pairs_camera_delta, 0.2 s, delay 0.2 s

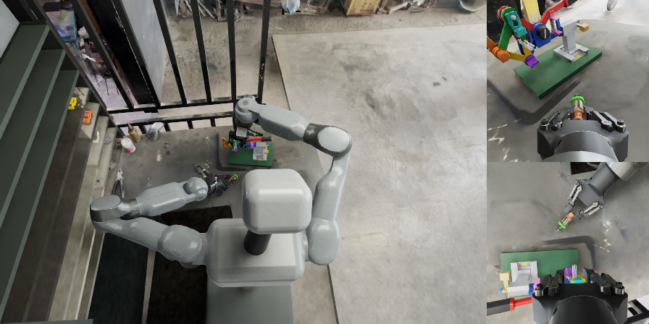R -36 -77 1301, -15 41 90, -98 -14 -10, 36. L -56 86 1387, 52 -14 84, 67 68 -30, 24. Camera 1283, 0 -49 -87

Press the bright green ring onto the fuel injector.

R: position x=+0 y=+0 z=+0 rotation rx=+0.0 ry=+0.1 rz=+0.1 grip=-1 | L: position x=+0 y=+5 z=+8 rotation rx=-0.5 ry=+0.1 rz=+0.4 grip=-24
